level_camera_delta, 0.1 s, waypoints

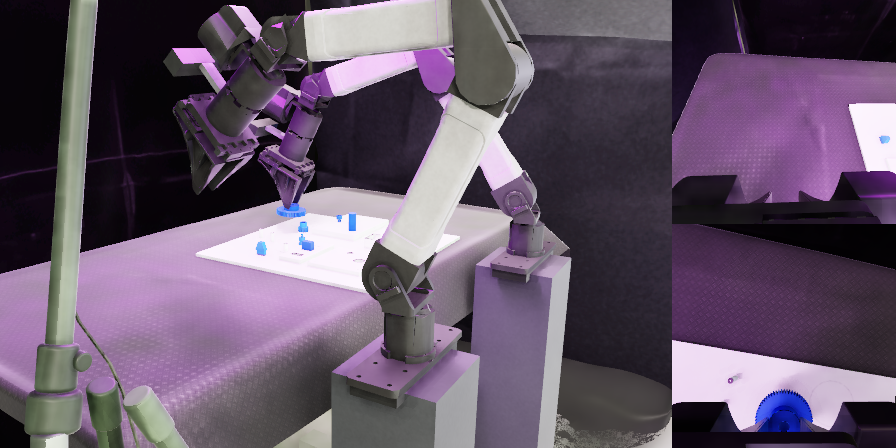R -93 311 1374, -40 90 16, 38 1 92, 30. L -181 183 919, -63 67 40, 53 -1 85, 28. Camera 382, 0 25 97, 100 0 0

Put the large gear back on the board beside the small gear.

R520496547500512501490 L500501500499500501501
